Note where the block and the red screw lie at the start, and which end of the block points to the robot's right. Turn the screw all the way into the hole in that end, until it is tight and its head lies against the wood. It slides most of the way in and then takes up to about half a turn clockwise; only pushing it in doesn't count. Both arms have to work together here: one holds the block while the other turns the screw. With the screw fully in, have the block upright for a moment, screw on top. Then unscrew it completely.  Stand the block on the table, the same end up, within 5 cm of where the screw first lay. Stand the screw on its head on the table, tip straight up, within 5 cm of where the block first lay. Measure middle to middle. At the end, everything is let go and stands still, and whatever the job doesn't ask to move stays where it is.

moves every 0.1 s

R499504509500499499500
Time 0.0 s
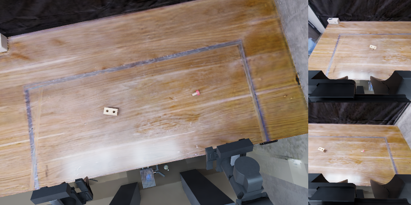C581 R557689240482570569597500525074 L437687211484570570598502521074

R498508517500497498500
R496522532496496497490
R495538544490494495490
R495551552485493494487
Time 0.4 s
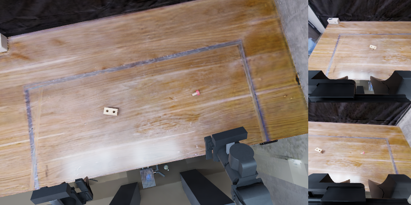C581 R555694249482573566596498528060 L437687211484570570598502521074

R496556552483493495495
R496552553485492496494
R496550552486491497507
R496551551487490498500
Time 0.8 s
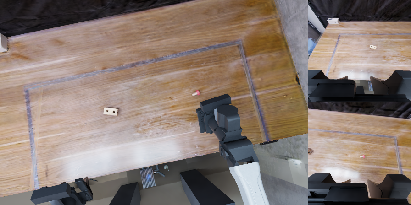C581 R554707270482580557595498533055 L437687211484570570598502521074

R497555548487490498500
R498559542487491498500
R498560538488492498500
R499553525489493499500
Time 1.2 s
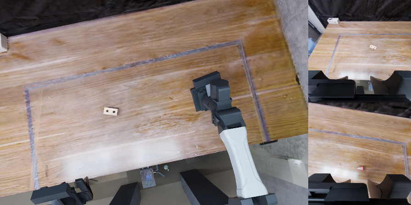C581 R552718288480582554592497538055 L437687211484570570598502521074

R500545514490495499500
R502533499491496499500
R503526493491497499500
R503523489491497500500
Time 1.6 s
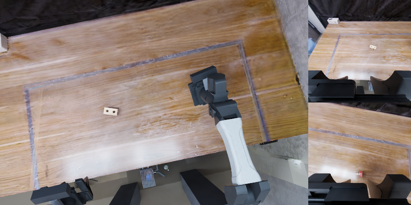C581 R551723294480583553591497540055 L437687211484570570598502521074

R503523489491498500500
R503525488491498500500
R503526488490498500500
R503524488491498500500
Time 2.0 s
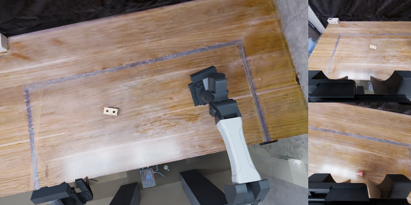C581 R552724294479583551591498541055 L437687211484570570598502521074

R502519490493499499500
R500508494496499500500
R499500498
R499499500
